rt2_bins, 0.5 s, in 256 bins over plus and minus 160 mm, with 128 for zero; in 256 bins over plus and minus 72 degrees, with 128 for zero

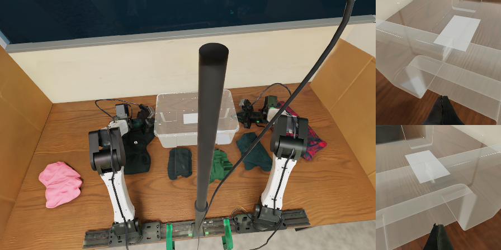R 486 -236 97, 42 82 -38, 88 -48 -6, 0. L 503 155 89, 38 -82 -43, -91 -42 0, 0. Camera -110 26 925, 56 -3 -82, -8 -100 -3

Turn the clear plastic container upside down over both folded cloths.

0 131 126 174 145 178 120 255 129 125 178 110 176 133 255
